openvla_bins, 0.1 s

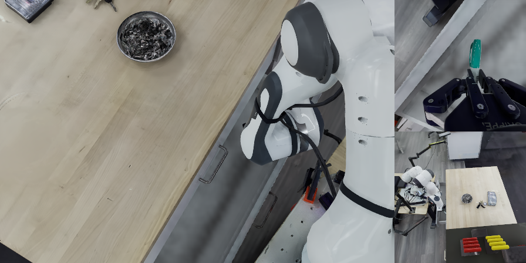R 181 10 1375, -6 34 94, -98 16 -12, 17. Camera 1057, 0 -37 -93

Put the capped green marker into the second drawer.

127 130 132 127 127 125 0
